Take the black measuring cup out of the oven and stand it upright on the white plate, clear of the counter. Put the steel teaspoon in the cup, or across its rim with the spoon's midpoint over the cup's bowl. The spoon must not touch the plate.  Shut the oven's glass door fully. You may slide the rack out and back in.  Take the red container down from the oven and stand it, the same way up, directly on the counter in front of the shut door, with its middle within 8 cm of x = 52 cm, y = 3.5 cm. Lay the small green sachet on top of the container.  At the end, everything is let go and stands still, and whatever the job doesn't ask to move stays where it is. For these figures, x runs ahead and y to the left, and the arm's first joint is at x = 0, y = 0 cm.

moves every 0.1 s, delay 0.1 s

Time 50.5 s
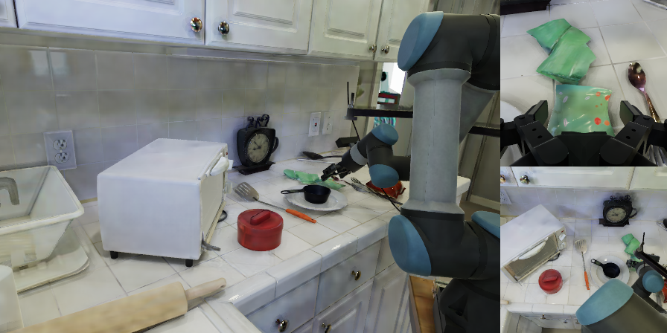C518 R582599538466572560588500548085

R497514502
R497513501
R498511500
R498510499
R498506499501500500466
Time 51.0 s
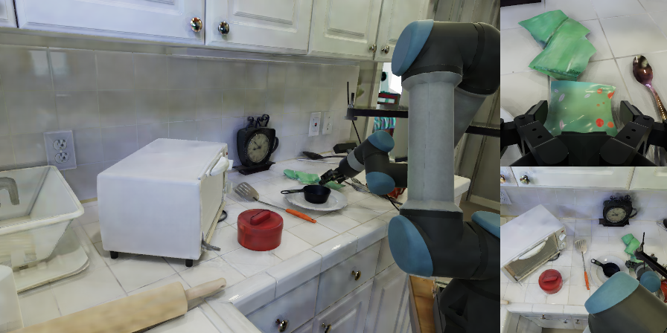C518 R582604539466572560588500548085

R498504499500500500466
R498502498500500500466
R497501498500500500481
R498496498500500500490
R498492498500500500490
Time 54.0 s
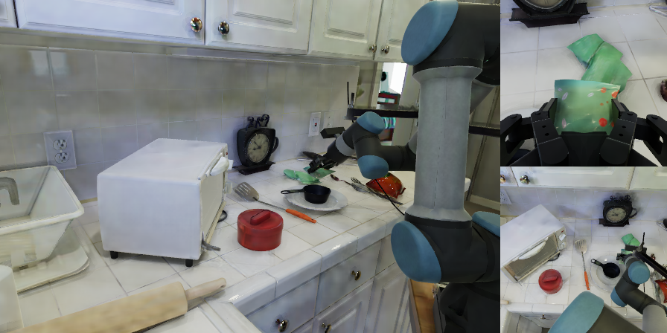C518 R563589528463573558584500554061

R408491402499488499490
R414490391499488500490
R425490384500487500490
R438490383500488500490
R453491387500488500490
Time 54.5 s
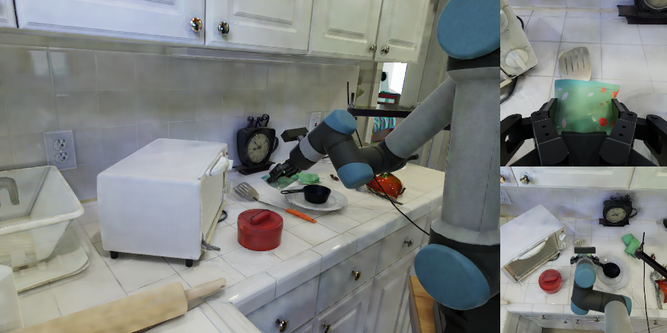C518 R521583476452573549571499570061

R467492398500490501490
R479494413501491501490
R488496434500494501490
R495498458500496501490
R499501481
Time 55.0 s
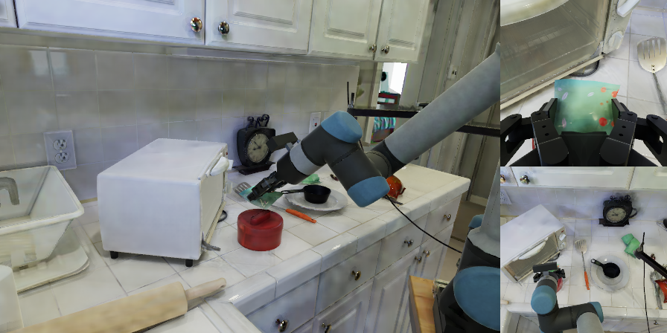C518 R510580442445572543562500578061

R501502495
R501502500
R501502500
R501503500
R501502500
R501502500
hold
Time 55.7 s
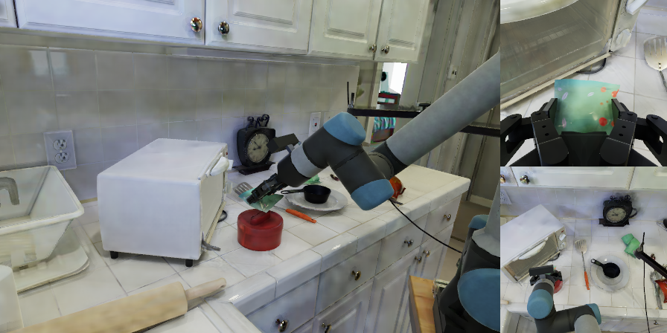C518 R510580439445572543561500579061

R500506500
R500511500
R500515500
R501514500
R501512500
R501510500
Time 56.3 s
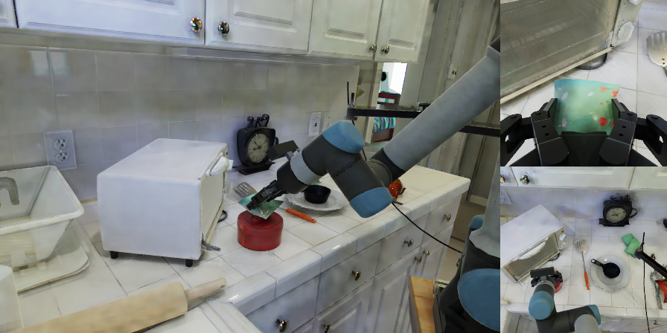C518 R510585439445572543561500579061

R500507500500500499524
R500504500500500499524
R500502500500500500524
R500501500500500500516
hold
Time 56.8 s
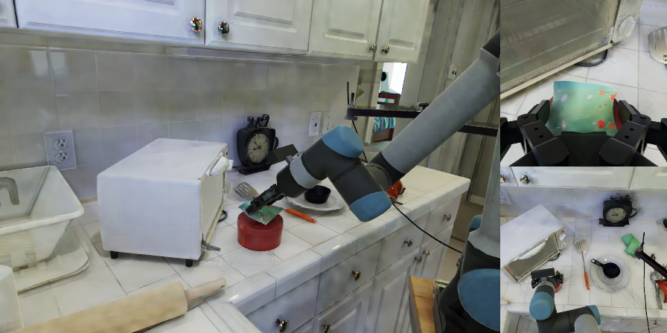C518 R510586439445572543561500579082

hold
R502496498
R505492496
R507489494
R507488494
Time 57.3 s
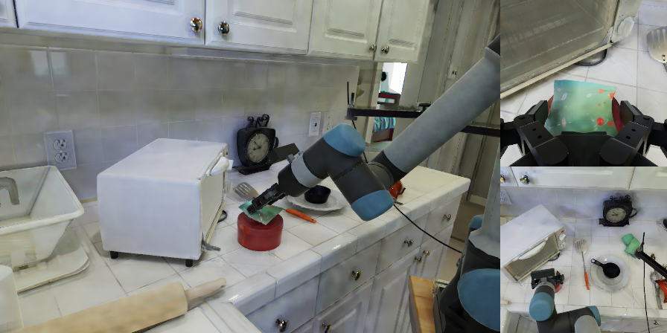C518 R511585438445572543561500579085

R507488494
R507487494
R507488494500500500487
R506487494500500500487
R506488495500500500464
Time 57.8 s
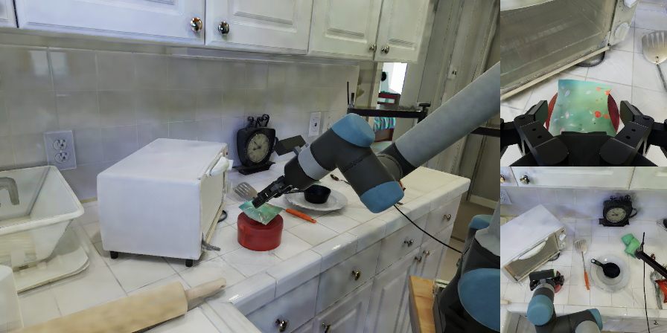C518 R514579436445572543561500579073

R506487495500500500476
R506487495500500500460
R506487495500500500467
R503491497500500500476
R501495499500500500487
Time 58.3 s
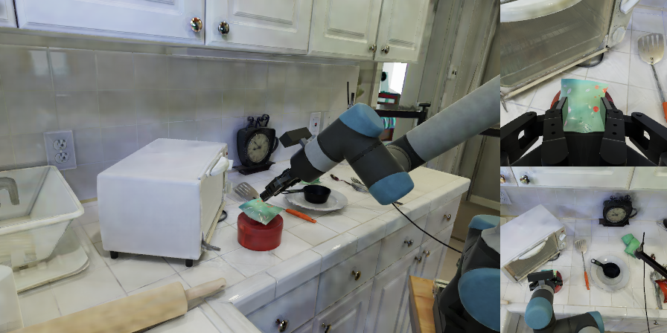C518 R517574434445572543561500579032

hold
hold
hold
R500499506
R500500523501502500500
R502503548502505499500
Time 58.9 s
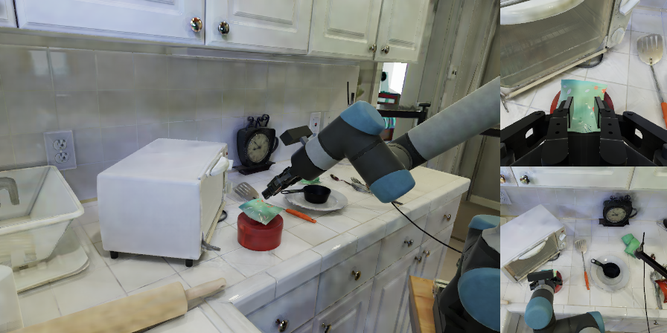C518 R517574435446572543561500579026

R507505576503509499500
R516508598504511498500
R529511616505513497500
R545514628505514496500
R563518635505515495500
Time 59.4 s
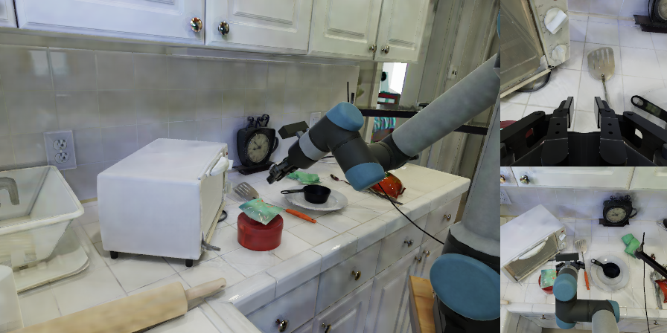C518 R524577474455571554573493569026

R580521634505515495500
R556515584504510497500
R566516578504510497500
R580518579503511496500
R573517570502509496500
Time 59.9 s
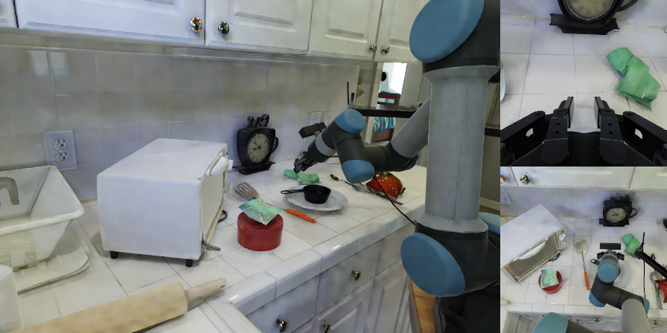C518 R559586526473569567585483551026

R572517557502508496500
R576518552503508496500
R598522561503511495500
R578517542502508497500
R550511524501505498500
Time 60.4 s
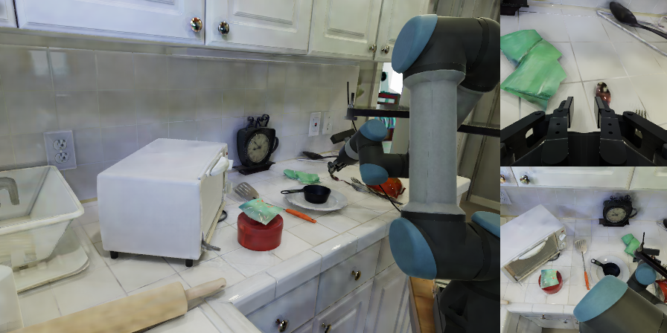C518 R594594550487568572589476538026

R522506510
R506502503
hold
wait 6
R499505502500499500492
R497509504499498500492
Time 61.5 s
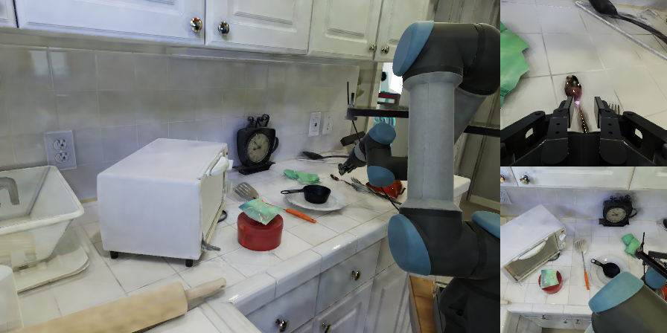C518 R600595553489568573590475536026

R497513506499497499492
R498514506
R499515505
R500514503
R501511502
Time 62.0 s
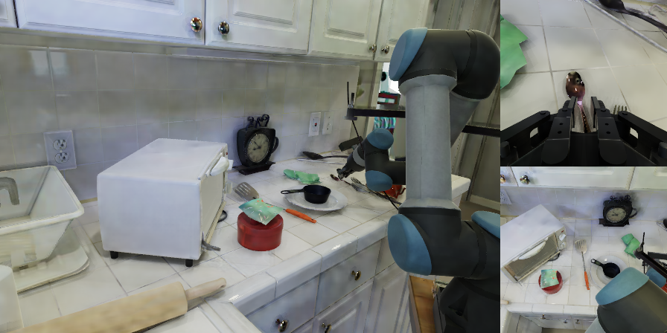C518 R599601555488568572589475539018

R501510501
R501506501500499500482
R500503500500499500482
R500500500500500500482
R500500500500500500493
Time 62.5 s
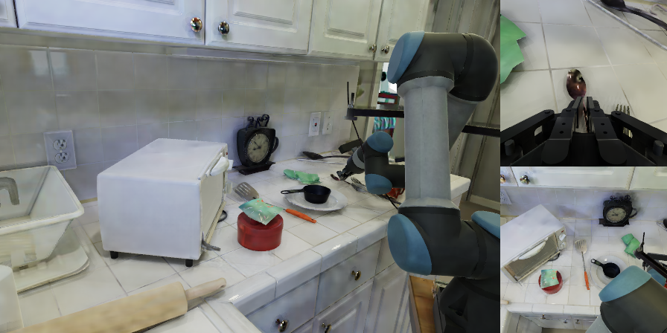C518 R600602556487567573589475539006

R499495495499501500495
R499499495
R498496496
R498501498
R498500498
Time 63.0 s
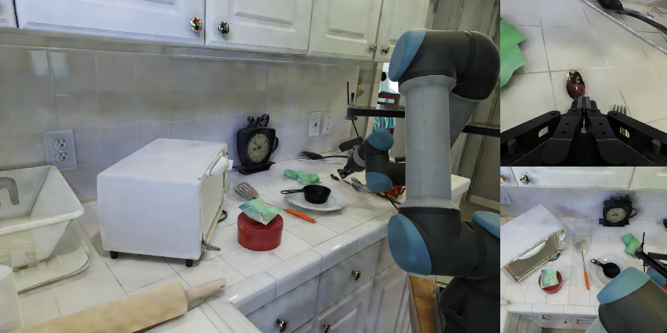C518 R600601555488568573589475538001

R498500498
hold
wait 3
R499497499502500502499
R498493498505501503499
R499494499504501503499
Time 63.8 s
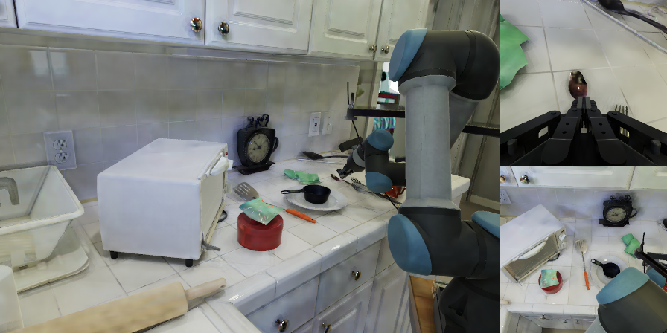C518 R599599555487566574589475538001

hold
R501502500500500500519
R501501500500500500519
R501501500500500500519
R501501501500500500508
